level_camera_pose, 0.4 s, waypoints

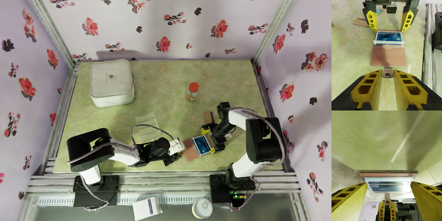R 214 951 366, -39 91 -15, 37 0 -93, 86. L 65 932 311, 74 61 30, 37 0 -93, 21. Camera 972, 0 87 50, 100 0 0
R553738342461591485537500407086 L516733328574561530537500407021

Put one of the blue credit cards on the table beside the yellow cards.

R554738341463592485538500407087 L512737326571565528537500407019
